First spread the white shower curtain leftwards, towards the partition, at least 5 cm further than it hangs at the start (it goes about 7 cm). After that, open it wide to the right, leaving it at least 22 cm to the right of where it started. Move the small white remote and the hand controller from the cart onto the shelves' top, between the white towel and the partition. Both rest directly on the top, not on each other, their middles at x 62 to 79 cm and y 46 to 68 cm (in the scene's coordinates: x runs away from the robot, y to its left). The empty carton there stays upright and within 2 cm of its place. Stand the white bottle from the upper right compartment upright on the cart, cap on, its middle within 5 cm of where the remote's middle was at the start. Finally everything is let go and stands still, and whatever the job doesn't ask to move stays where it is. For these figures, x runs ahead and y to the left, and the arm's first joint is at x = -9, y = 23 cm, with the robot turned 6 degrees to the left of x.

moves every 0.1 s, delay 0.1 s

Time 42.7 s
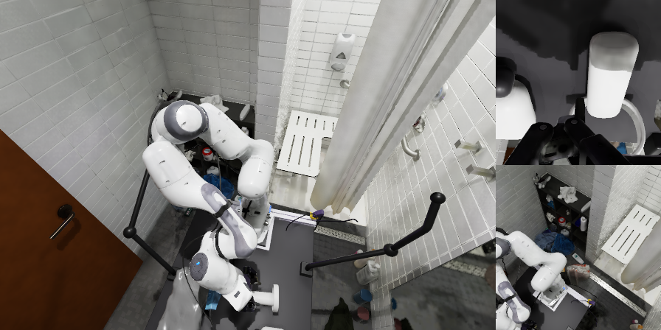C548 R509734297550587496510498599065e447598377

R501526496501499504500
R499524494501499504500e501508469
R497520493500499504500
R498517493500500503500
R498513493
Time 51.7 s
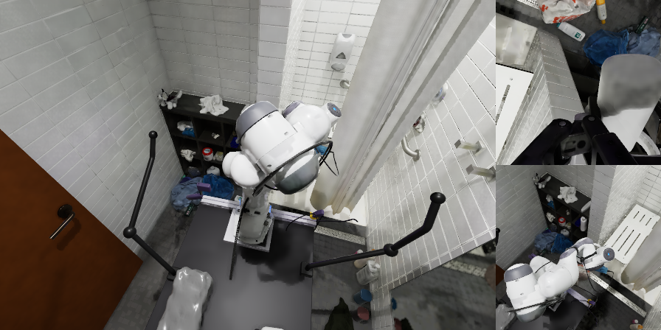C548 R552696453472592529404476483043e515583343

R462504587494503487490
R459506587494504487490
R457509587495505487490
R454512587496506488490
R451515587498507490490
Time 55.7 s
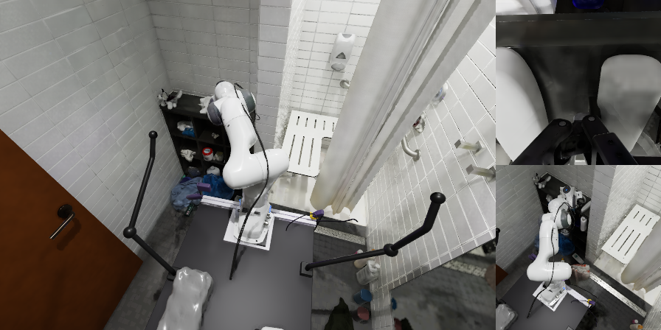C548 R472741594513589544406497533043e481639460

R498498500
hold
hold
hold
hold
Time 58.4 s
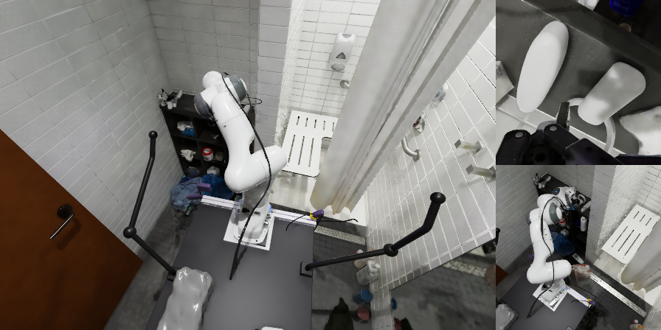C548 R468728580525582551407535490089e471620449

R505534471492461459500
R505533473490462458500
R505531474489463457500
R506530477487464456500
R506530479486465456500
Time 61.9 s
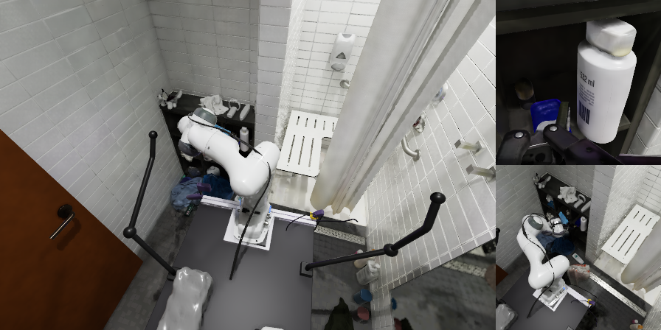C548 R477768557557540572579500438089e445654437

hold
R504501501500497500500
R509503503500494500500
R519509509499488500500
R528514515499482501500
R534517520499481500500
R534519525500482499500e515544509
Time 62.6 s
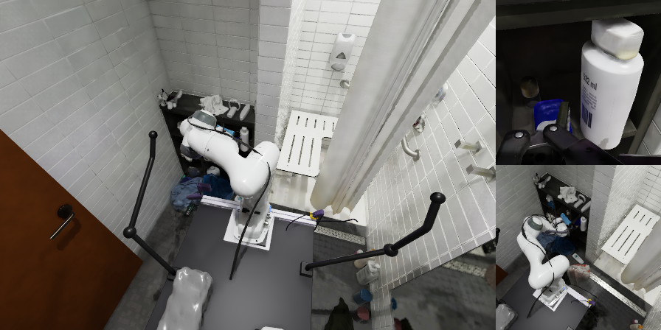C548 R482770560547540578585501448089e446659437

R524522531501485499500e526534521
R515525535500489500500
R512521537500494501500
R510519536499497501500e541508534
R507516530e539502532
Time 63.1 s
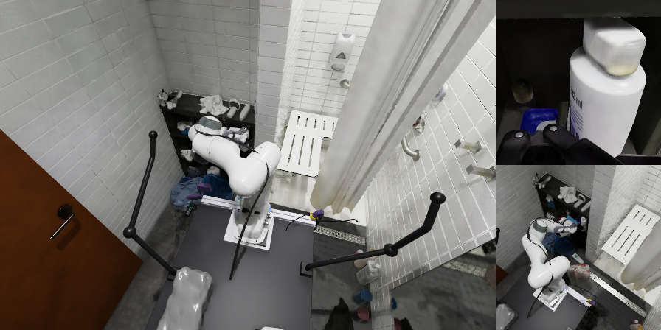C548 R492776569536538585592500461089e452670442

R505514526
R504509522
R503506520
R502505516e528494520
R503507514e528494519
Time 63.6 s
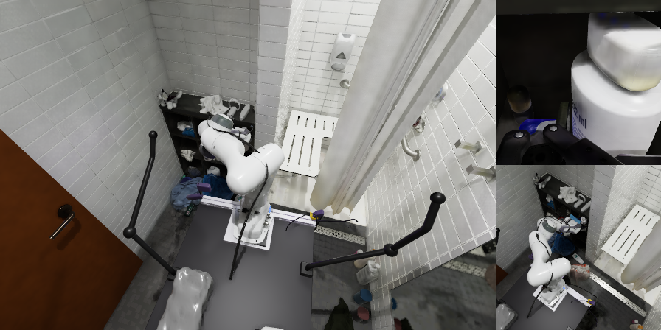C548 R495779577535538586593501462089e462671450

R504507511
R505504511
R503501508
R501501504e512494508
Re509494506
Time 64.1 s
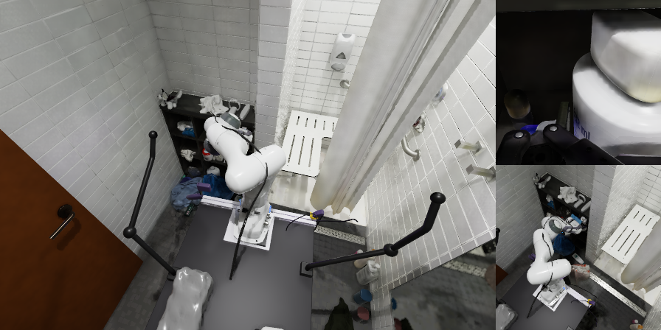C548 R496781581534538586593501462089e469671454

hold
R502501500
R502500500497500499500
R502500500
R502501499
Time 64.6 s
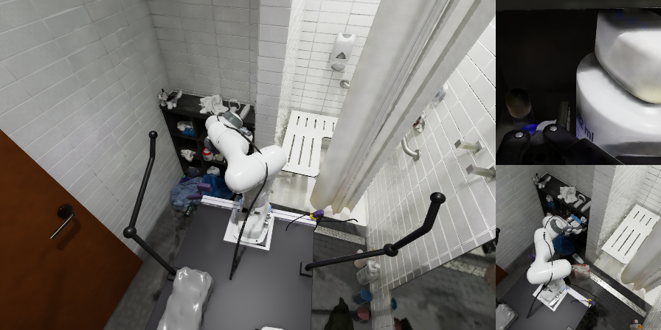C548 R495781581534538586593500463089e470671455

R501501499
R500502498
R499502498
R499502498
R500502499
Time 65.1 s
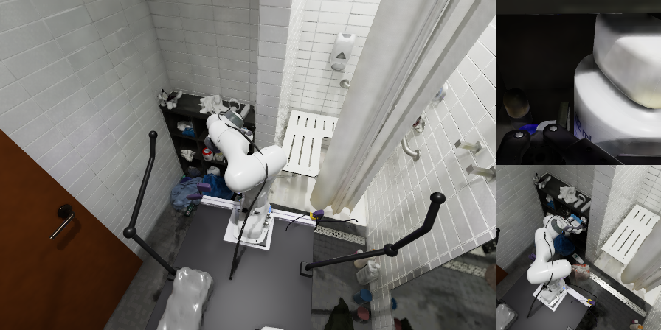C548 R496781581535539585593500463089e471670455

hold
hold
hold
hold
R501500500500500500460
R501500500500500500460
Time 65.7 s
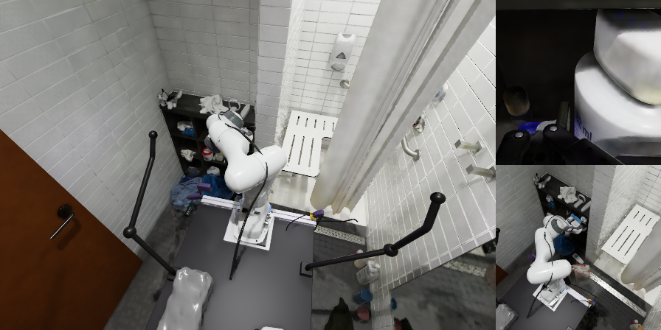C548 R495782581534540585593500463087e471670455

R501500500500500500460
R501500500500500500460
R501500499500500500460
R501500499500500500460
R501500499500500500460
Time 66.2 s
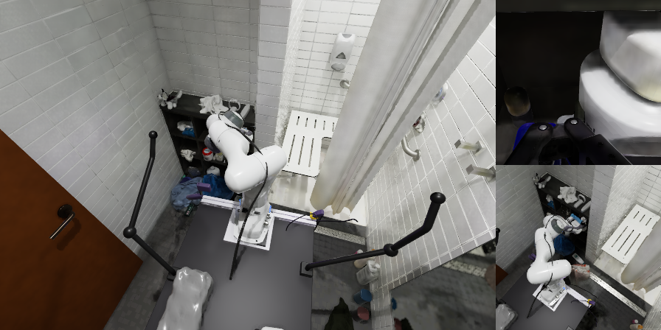C548 R495781581534540585593500463065e471670455

R501500499500500500460
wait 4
R501498500
R501496499
R501496499
R500496499
R500496500
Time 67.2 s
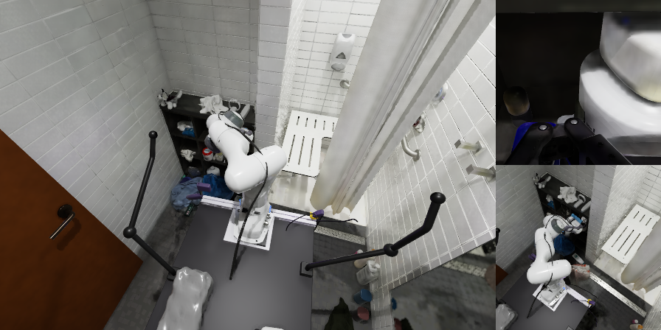C548 R496782581534540585593500463065e471670455

R500496500e500494501
R499496500
R500496500
R500496500
R500496500
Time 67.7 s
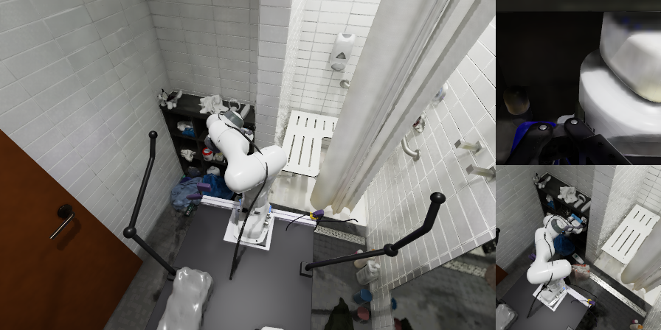C548 R496782581534540585593499464065e471669455

R500496500
R500496501
R500496502
R500496502
R499496503
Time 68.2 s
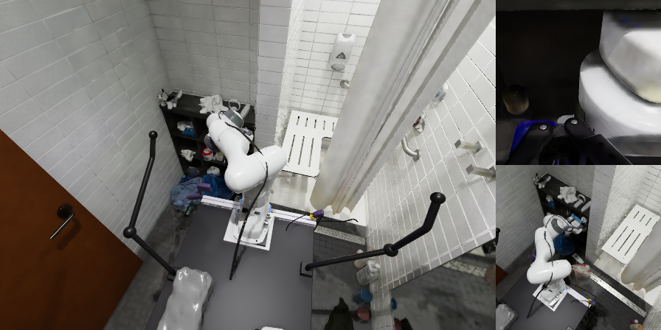C548 R496782580534540585593500463065e471669455

R499496503
R499496503
R500497502
R500498502
hold
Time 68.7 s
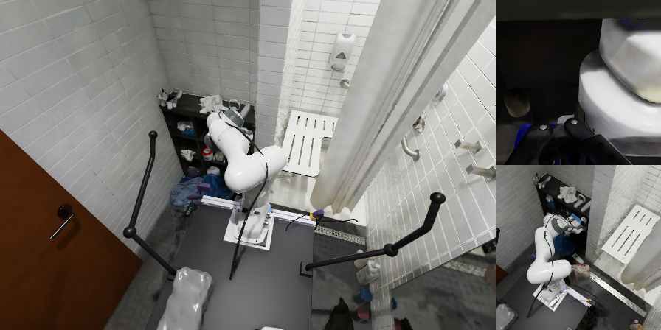C548 R496781581534540585593500463065e471668456

hold
hold
hold
R498500495
R496500490
R492500479
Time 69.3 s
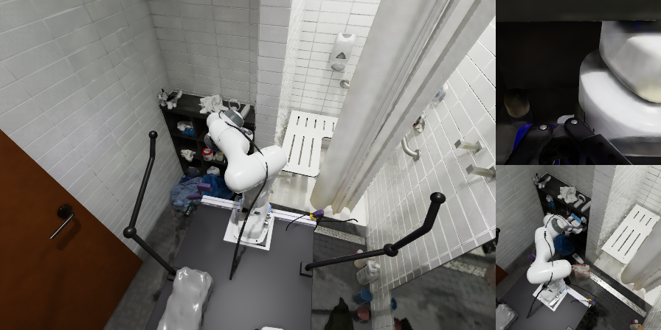C548 R496781581534540585593500463065e470668455

R487499470
R483498463e473474489
R482496459e472471487
R484495457
R488495456
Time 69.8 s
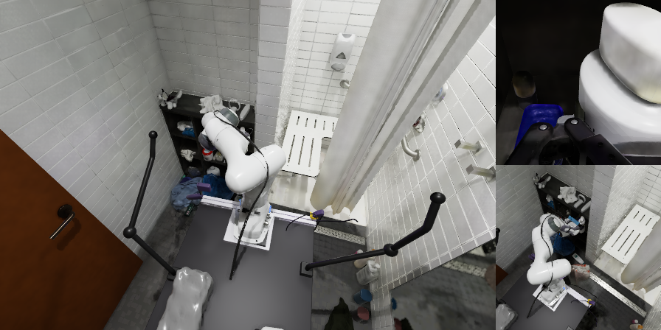C548 R491782572534539586593498464065e464663453

R490494456
R491494456
R496490458502504501490
R502485460502506501490e482471486
R519475457502514502490e487461488
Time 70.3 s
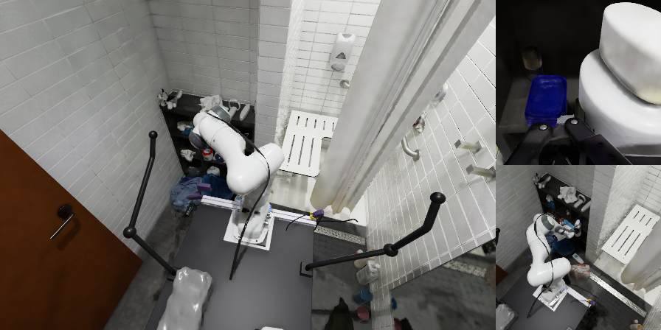C548 R485782557534541585593498464065e456656448

R535466453501521503490
R552454446501529503490
R562447440500534502490
R567442434499537501490
R567440430499538500490
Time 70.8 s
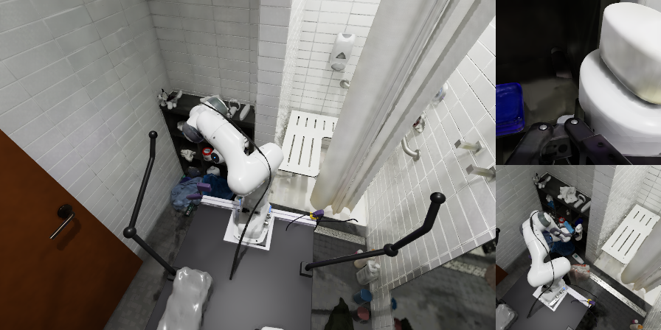C548 R497773541554542573580501440065e454642445

R565439427499537499490
R562440425499537499490e526430490
R557443425499535499490e529434489
R553445426500533499490
R546450433500529499490
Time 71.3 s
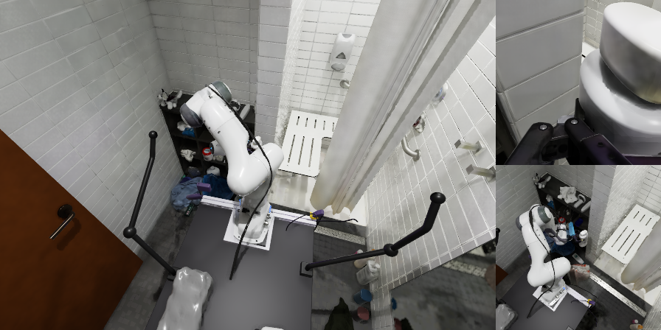C548 R518755516581541542547498412065e459621441

R539454439501526499490
R531462450501522499490
R524468459502518499490
R518476471502514499490
R515481479502512499490
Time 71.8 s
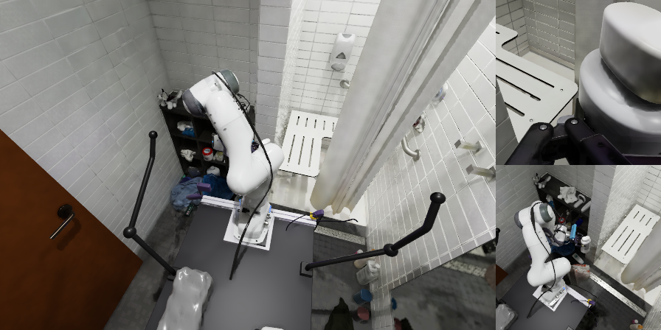C548 R530742496590540520523496403065e465607437

R511486488502509499490
R509490495503507500490
R508492499503505500490
R507493501503505500490
R507493501503505499490
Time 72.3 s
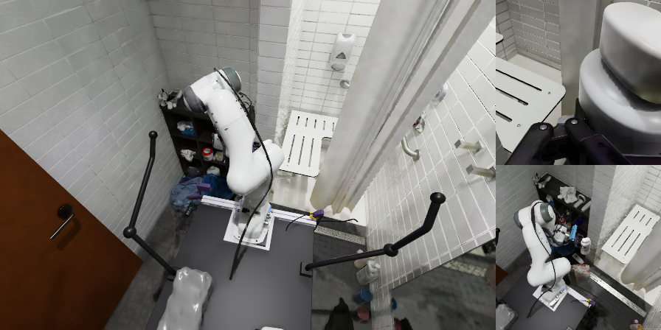C548 R531740491590540515518496402065e467604436

R507493502503505499490
R506494503503504499490
R504496504502502500490
R502497504
R501499504
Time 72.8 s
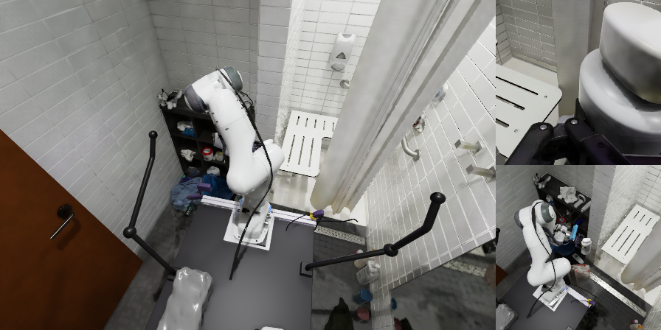C548 R533739491591540512514497401065e468603436

R501500503
R500501502
hold
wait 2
R502498495500502499490
R505495489500504499490
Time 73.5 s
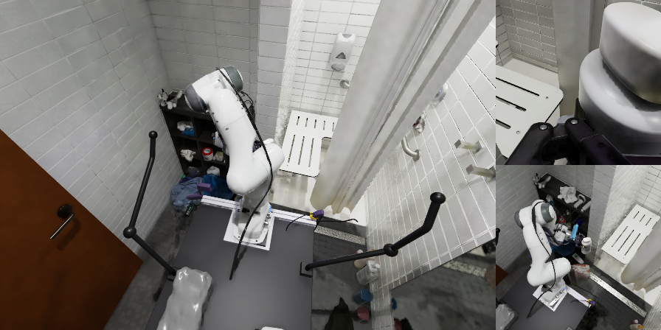C548 R533738492591540512514498401065e469603436

R512486474501510498490
R517478459500515497490
R523466437500524497490
R527458421501530498490
R528452410501536499490
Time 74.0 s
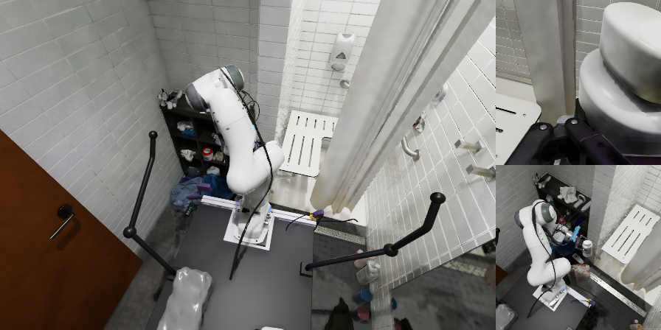C548 R539733480594535496495500400065e471600434

R528450404502541501490
R526452401502547503490
R525454400503551504490
R523458403503555506490
R520461406504557506490
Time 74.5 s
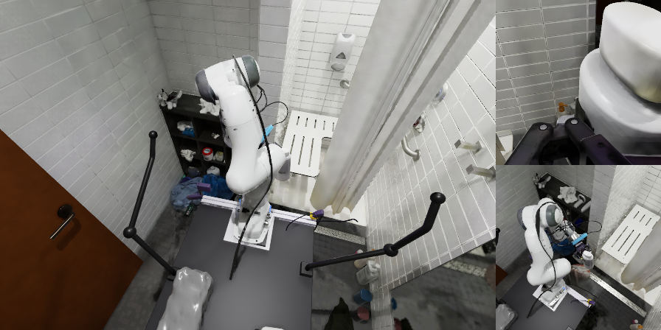C548 R550716447578532446442504419065e485588427

R517465410504559507490
R513467414504559507490
R509469418503559507490
R507470420503559506490
R503469421502559505490e557486457
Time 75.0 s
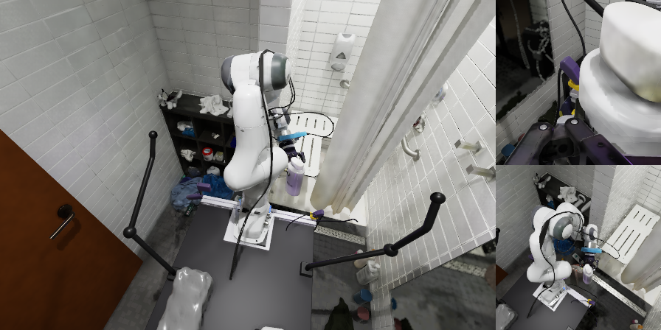C548 R558703413517537409402502483065e507579418

R502468422500559505490
R498467424499556504490
R497465427498552503490e536493453
R495467436497542502490
R493469445497533501490
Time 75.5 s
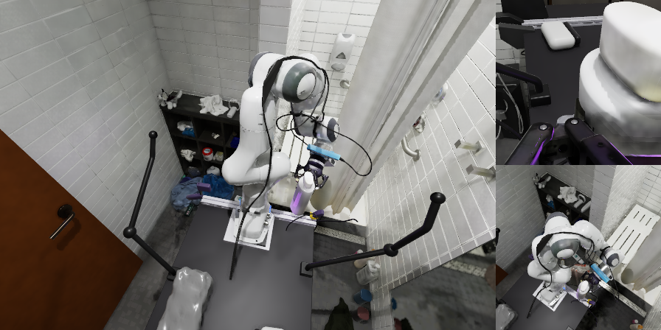C548 R557692381449534421415496553065e523576404

R493471454496524499490
R494473458495517498490
R487470451494515497490
R480468441494515496490
R465468431494516495490
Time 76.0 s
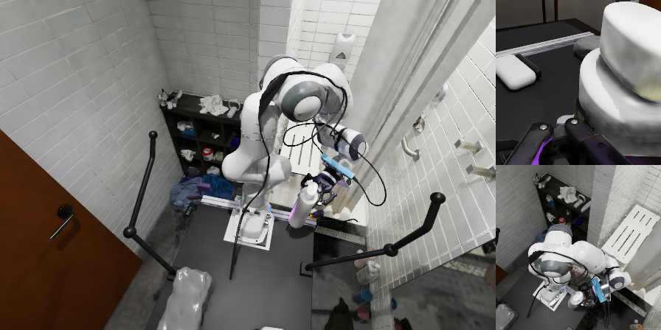C548 R552681362426527439436498577065e526575384

R452473425496517493490e431524366
R435483429498518490490
R425491435498519488490
R416504447498523487490
R411513456498526486490
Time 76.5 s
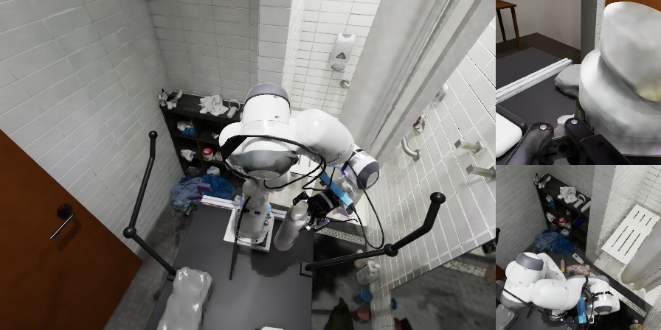C548 R532671336413525458457501590065e505581348

R409525466499531487490
R408532473500534488490
R414543480501535491490
R421549484501534493490e437528522
R441553489500527495490e466517513
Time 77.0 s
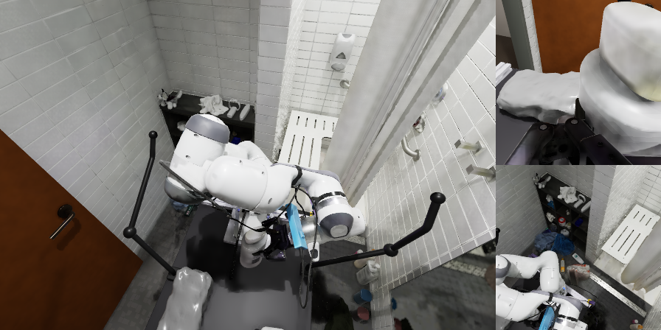C548 R497682323407536498498500600065e467596342

R460554491499520496490
R481547490497511499490
R494540489496505501490
R502530488495501502490
R504523487494499502490
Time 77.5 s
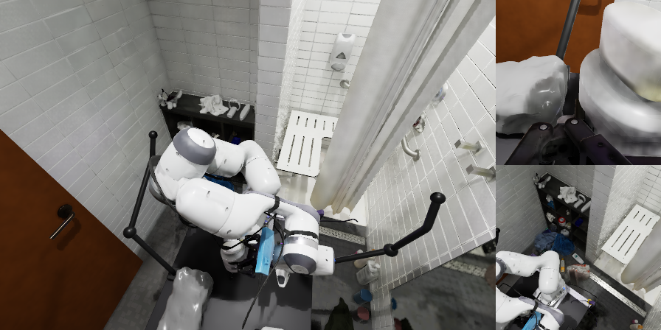C548 R483703324411540521521494598065e457604342

R504516486494498502490
R502513487494499502490
R501511488494500502490
R500511488494500502490
R501510488494500501490
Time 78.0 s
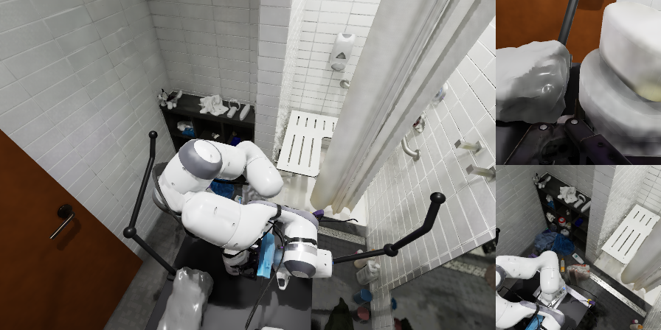C548 R483710324410539520520495598065e461606336

R501509489495500501490
R501505489495500501490
R501502489495500501490
R502501489494500501490
R502501489494500501490
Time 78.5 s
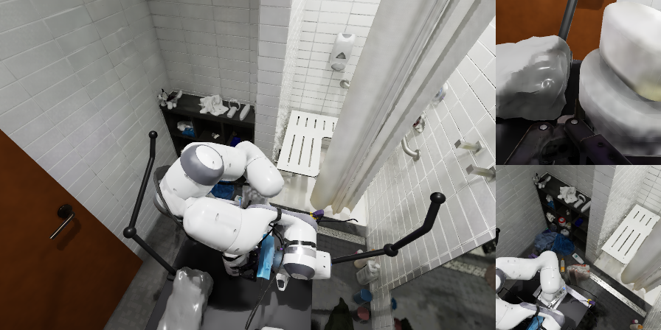C548 R483713324410539520520495598065e461607334

R501500490495500500490
R501500492497499500490
R500500495
R499500498
hold
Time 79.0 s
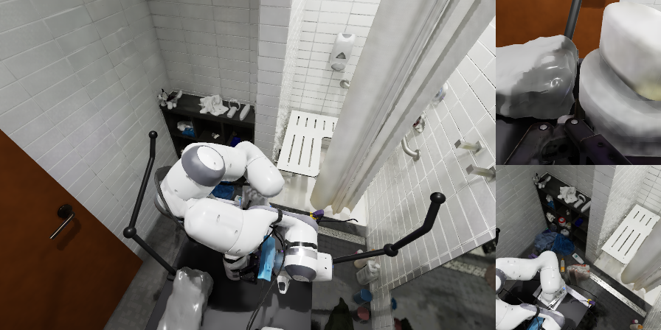C548 R484713321410539519520499598065e462607333

hold
hold
hold
hold
hold
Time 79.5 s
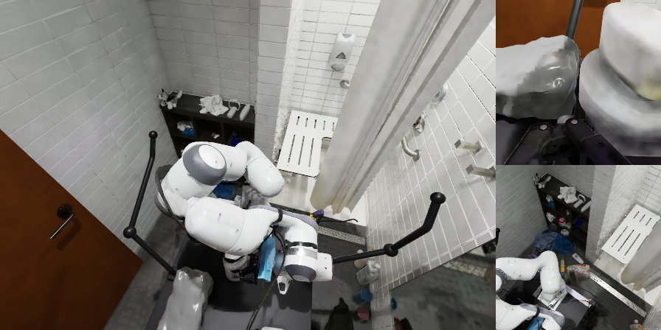C548 R484713320410539518520500598065e463607334

hold
hold
R500499502501500500525
R500499502501500500525
R500498501501500500525
R500498501501500500516
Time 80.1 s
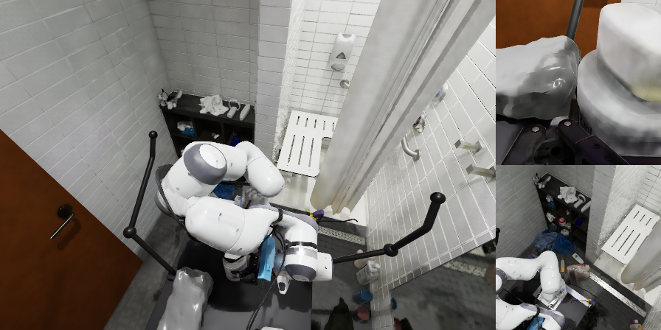C548 R483713321410539518520500598078e463606334

R505496500501500500507
R510495499
R524490497
R536484495
R547479492
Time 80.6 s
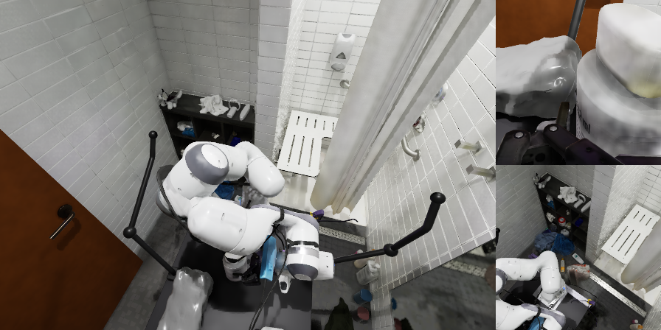C548 R486712320409539517518500598089e465606333

R552475489
R548476490
R543478492500503500500e528499484
R531482495500504500500e520500489
R522485498500504501500
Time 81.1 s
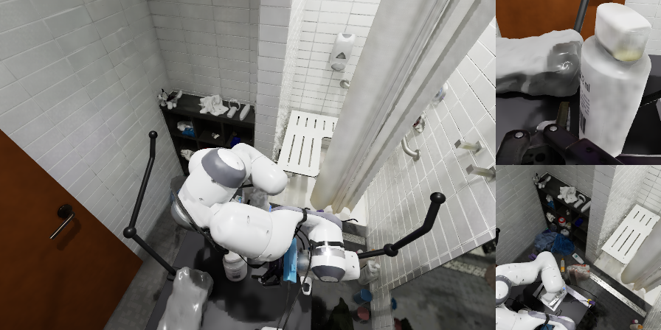C548 R502706317409540515516500599089e475605326

R512489500500505501500
R507492502500505501500
R504493503501504500500
R503494503501504500500
R503494503501504500500
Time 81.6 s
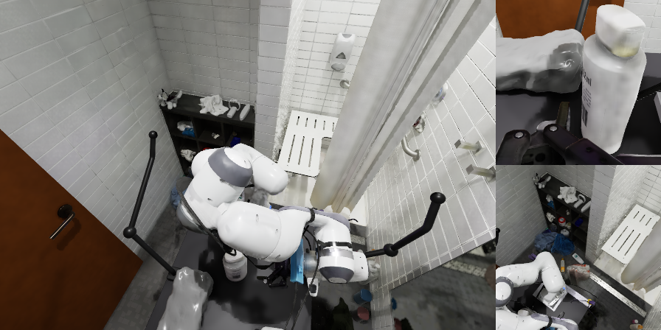C548 R505705315409540515516501599089e479604325

R503494503501504500500
R503495503501503500500
R503497502
R503500502
R502502502
